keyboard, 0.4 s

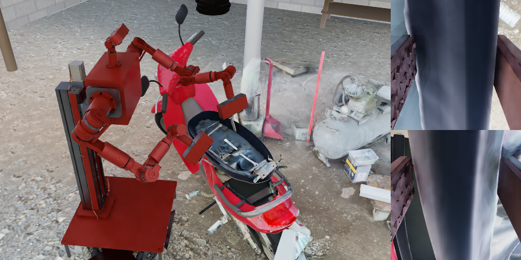R 106 1230 1515, 72 69 8, 60 -67 43, 42. L 231 1156 1716, 26 96 -10, 84 -17 52, 36. Camera 1937, 0 56 83, 100 0 0

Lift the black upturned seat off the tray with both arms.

R> a4 r2 w20 k1 q1 x42 L> a7 f1 w23 q1 j1 x36
